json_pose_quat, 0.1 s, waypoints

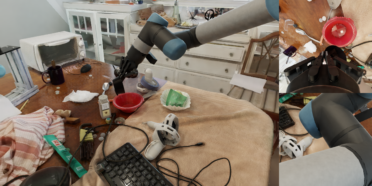R 838 -49 160, 47 30 -83, -82 49 -28, 5. Camera 381 527 518, 45 -73 -52, -85 -52 -1
{"arm": {"position": [0.838, -0.049, 0.160], "rotation": [0.291, -0.503, 0.813, 0.006], "gripper": 0.005}}

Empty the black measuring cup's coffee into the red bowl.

{"arm": {"position": [0.840, -0.055, 0.151], "rotation": [0.372, -0.487, 0.790, 0.030], "gripper": 0.000}}
